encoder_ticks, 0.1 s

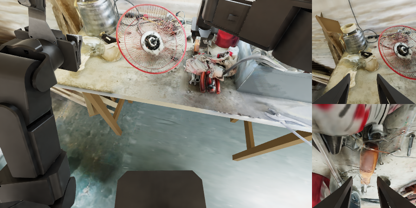R joints -75 13 88 -42 90 38 -60, 775 -173 33, 26 -4 -96, 17 99 0, 40. L joints 11 -14 4 133 10 -7 -69, 532 237 218, 96 -4 -27, -10 -97 -22, 44. Torso joints 20. Base. Camera 216 26 432, 50 0 -87, -1 -100 0
1195,2195,3044,1575,3068,2480,1370,40,2178,1885,2088,3556,2161,1974,1262,44,20,0,0,2048

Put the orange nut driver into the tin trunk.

1206,2174,3052,1612,3073,2478,1374,40,2178,1885,2088,3556,2161,1974,1262,45,20,0,0,2048
